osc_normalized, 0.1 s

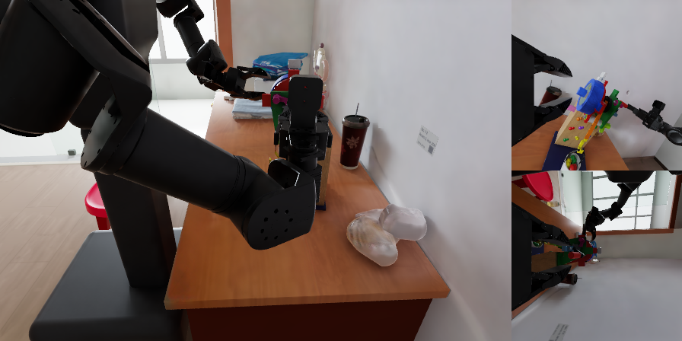R 428 -178 322, 17 99 -1, 99 -17 1, 46. L 375 175 295, 81 -58 5, -26 -44 -86, 48. Camera 307 -780 552, 3 86 -51, 100 -4 -1

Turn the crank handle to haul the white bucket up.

[0.000, 0.000, 0.000, 0.000, 0.000, 0.000, 0.05, -0.025, 0.018, -0.031, -0.107, 0.181, -0.017, -0.05]
